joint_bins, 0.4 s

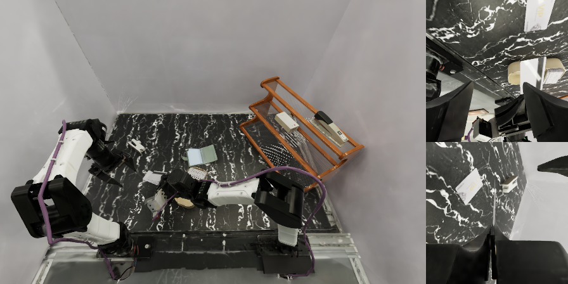R joints 69 108 63 18 1 -77, 229 177 137, 34 83 -45, 36 32 87, 1. L joints 14 88 78 -85 5 -47, 223 315 172, -5 -11 -99, 88 -47 1, 68. Camera -110 -20 812, 62 -2 -79, -1 -100 1

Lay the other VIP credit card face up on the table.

127 129 143 109 127 173 0 153 103 116 140 107 160 189
